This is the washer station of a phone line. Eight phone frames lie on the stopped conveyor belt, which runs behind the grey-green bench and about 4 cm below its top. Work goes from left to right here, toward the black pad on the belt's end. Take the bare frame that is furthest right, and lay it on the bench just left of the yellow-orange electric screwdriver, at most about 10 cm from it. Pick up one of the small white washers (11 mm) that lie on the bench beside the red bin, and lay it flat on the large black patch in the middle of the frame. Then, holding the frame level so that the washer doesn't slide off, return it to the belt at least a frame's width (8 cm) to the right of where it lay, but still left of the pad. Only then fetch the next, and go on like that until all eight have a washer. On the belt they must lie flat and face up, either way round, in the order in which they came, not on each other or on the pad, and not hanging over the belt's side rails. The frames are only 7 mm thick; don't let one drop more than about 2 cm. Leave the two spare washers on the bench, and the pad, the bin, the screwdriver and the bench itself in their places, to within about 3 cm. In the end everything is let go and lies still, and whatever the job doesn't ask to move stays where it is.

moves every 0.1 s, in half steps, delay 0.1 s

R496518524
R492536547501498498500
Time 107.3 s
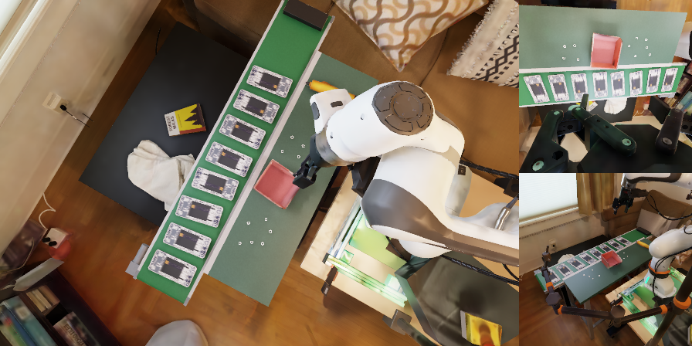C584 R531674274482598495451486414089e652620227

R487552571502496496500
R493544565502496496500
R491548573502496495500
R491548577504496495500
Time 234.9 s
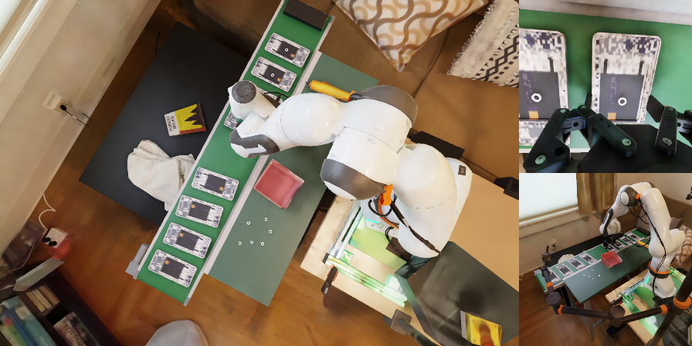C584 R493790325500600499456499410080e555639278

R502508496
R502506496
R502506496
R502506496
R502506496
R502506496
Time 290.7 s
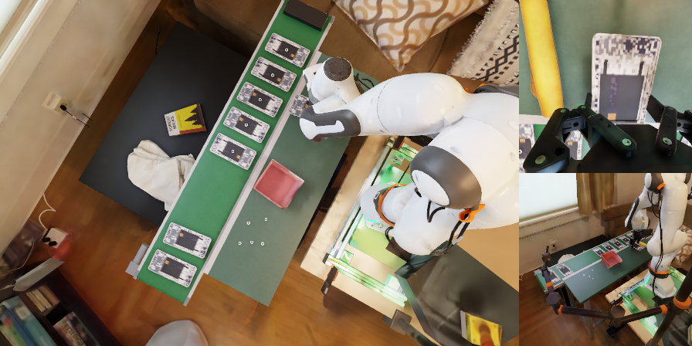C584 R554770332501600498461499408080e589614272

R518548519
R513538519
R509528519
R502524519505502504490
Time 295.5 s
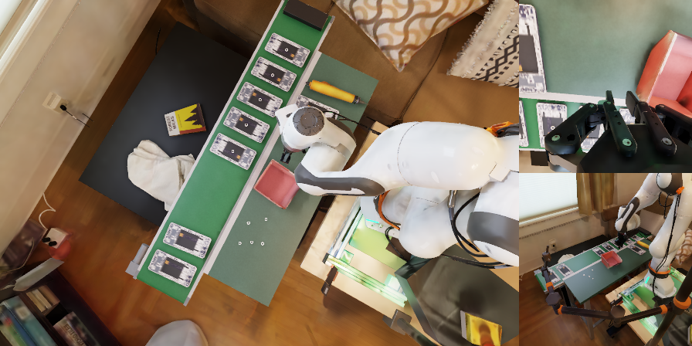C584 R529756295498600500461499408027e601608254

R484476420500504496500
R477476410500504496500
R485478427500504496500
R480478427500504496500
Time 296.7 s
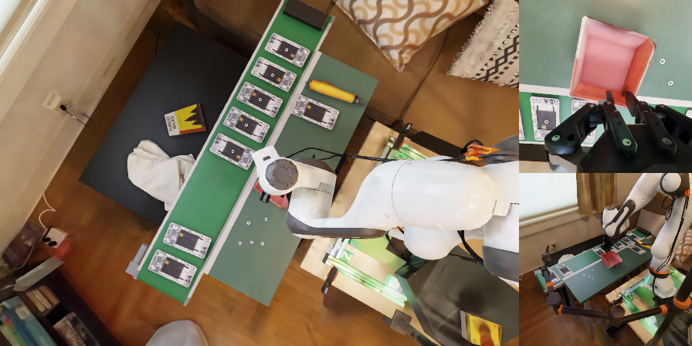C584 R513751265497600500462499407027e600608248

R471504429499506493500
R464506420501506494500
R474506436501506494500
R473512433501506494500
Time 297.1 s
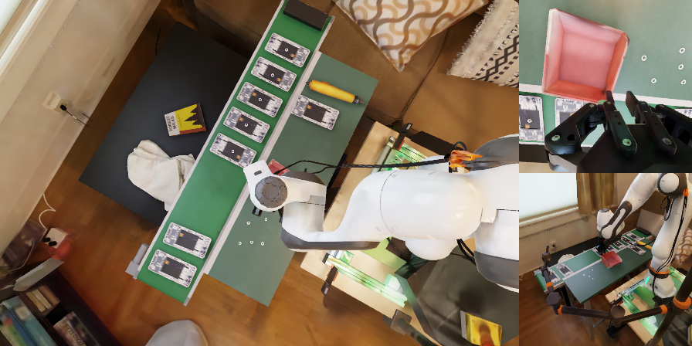C584 R508752256497600500462499407027e597608247

R471518434501506494500
R463524426502504495500
R471520443502504495500
R471534447504504495500
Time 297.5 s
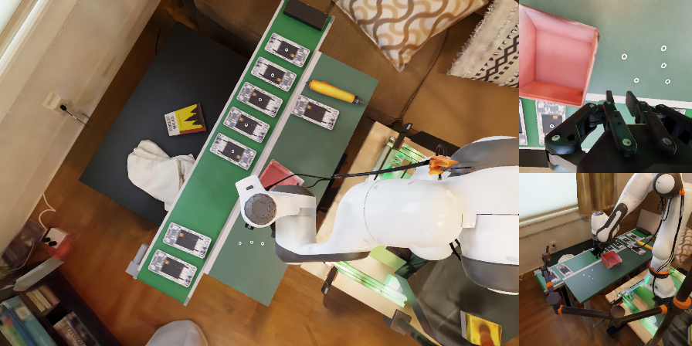C584 R502754244498600498461498408027e590610247

R470546451504504495500
R466556449505504498500
R474546460505502498500
R482554472505502498500
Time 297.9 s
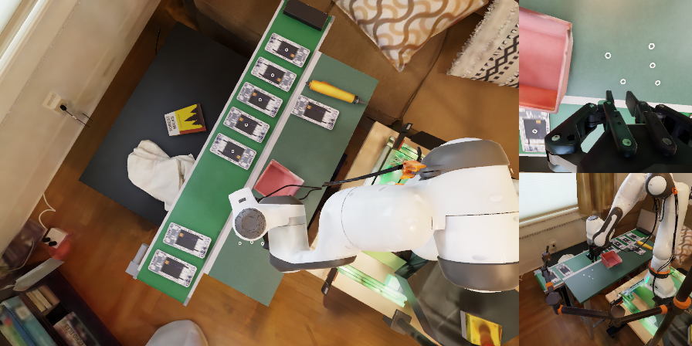C584 R498760237499600498461498408027e582613247

R489554486505502498500
R492552494505504498500
R495548498505504498500
R496540500507504499500
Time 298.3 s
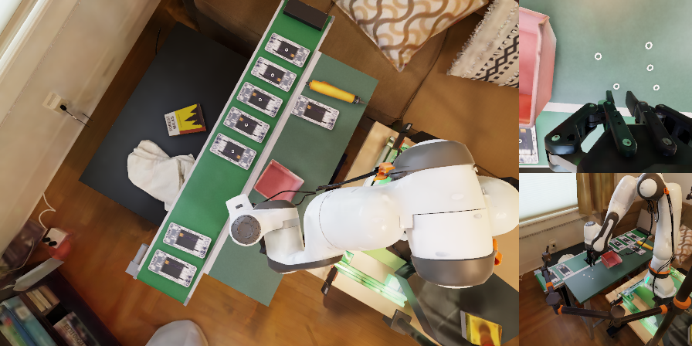C584 R496768233500600497461497408027e573617247

R495532502506502501500
R497526503506502501500
R498516504506502501500
R499514506507502499500
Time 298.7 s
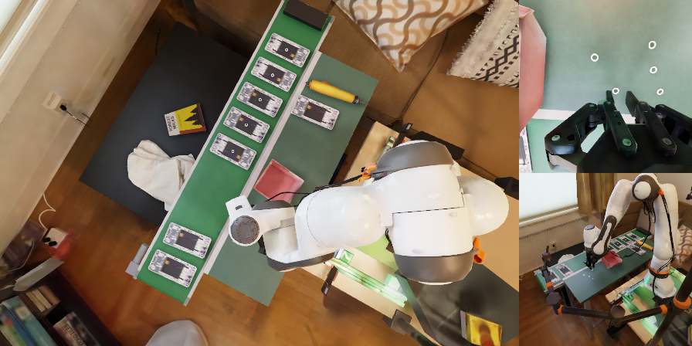C584 R495774232500600497461497408027e568620247

R501512507507502499500
R501510507507502499500
R501510507507502499500
R500510509508502501500
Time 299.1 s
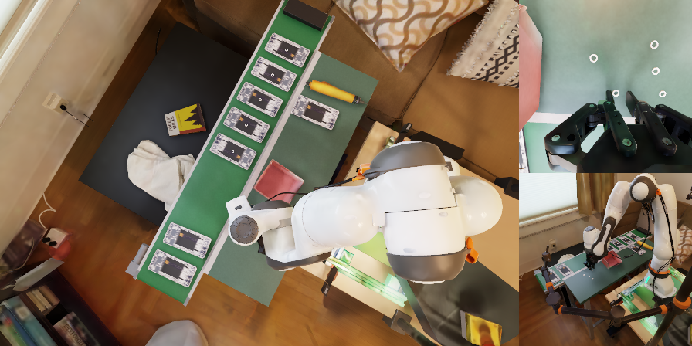C584 R495776232500600497461497408027e567621247

R500506509508502501500
R503502508508502501500
R503498508507502499500
R503496508507502499500
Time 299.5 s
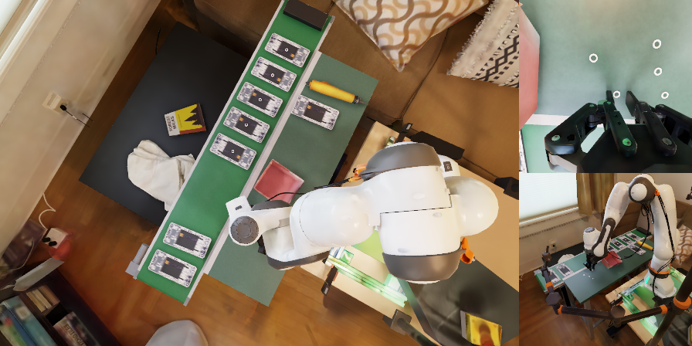C584 R495777232500600497461497408027e565622247

R503496508507502499500
R503496508507502499500
R506496507507502499500
R505496504
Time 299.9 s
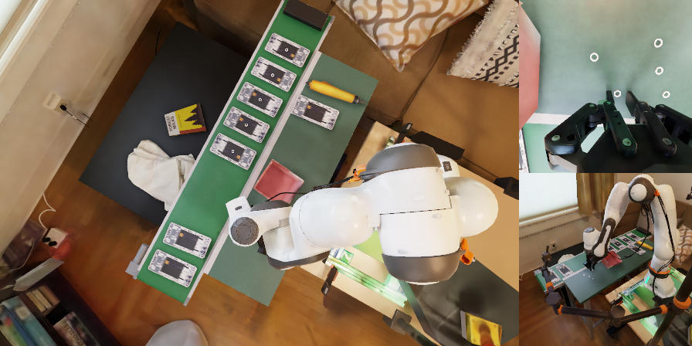C584 R495777232500600499460499408027e565622247

R505494504
R505494504
R503494503
R503494503
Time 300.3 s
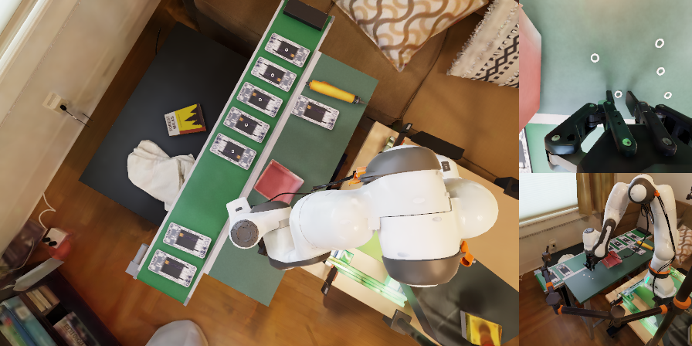C584 R495778232500600500460500409027e565622246

R502494501
R502496501
hold
hold
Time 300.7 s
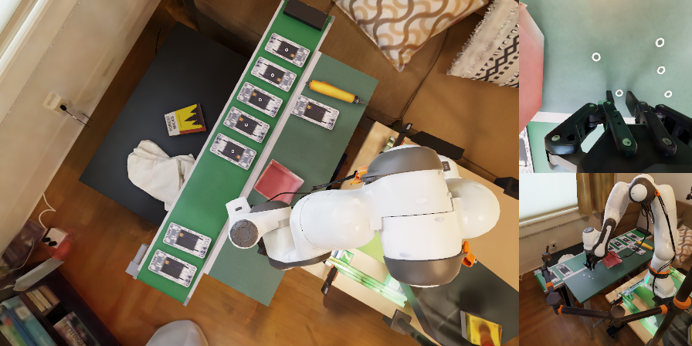C584 R495777233500600501460501409027e566622246

hold
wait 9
R497504497497500501495
R494510495497500501495
R494510495
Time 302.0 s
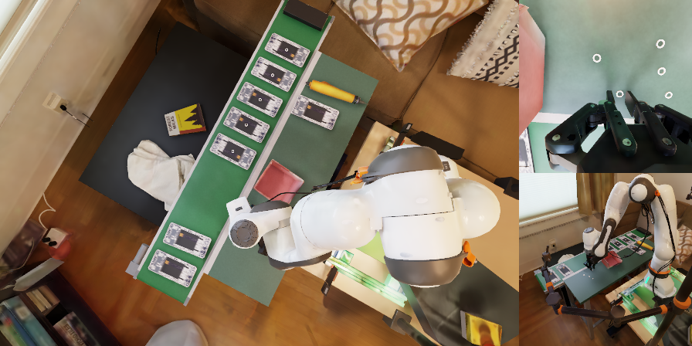C584 R496777233501600501460501409023e566622246

R494514495
R494516495
R494518495
R492520494
R491518496
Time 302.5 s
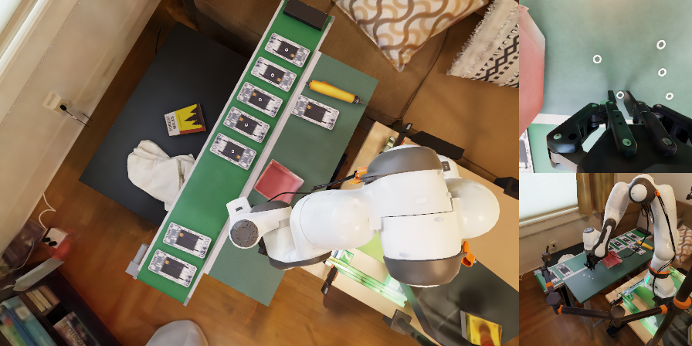C584 R496777233501600501460501409022e565622246

R489518495
R487516494
R486516496
R486516496
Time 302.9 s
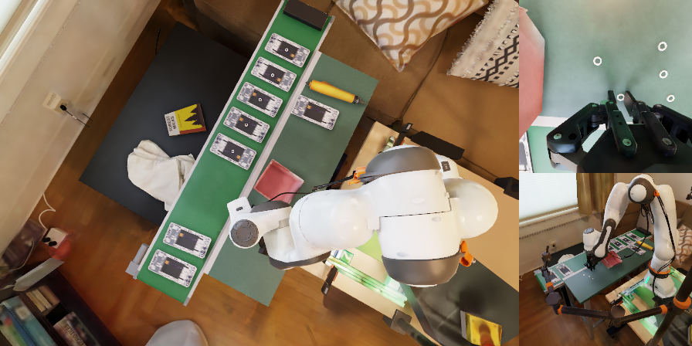C584 R496778233501600501460501409022e565622246

R486518496
R486518496
R486518496
R486518498
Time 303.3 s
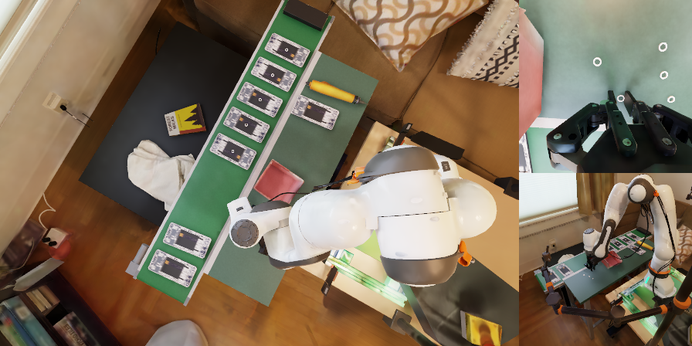C584 R497779233501600500460501409022e565623246

R484516497
R486518498
R486520498
R486520498
R486522498
R486522498
R486524498
R486526498
R486526498
R500500500500500500500
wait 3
R500500500500500500478
R500500500500500500478
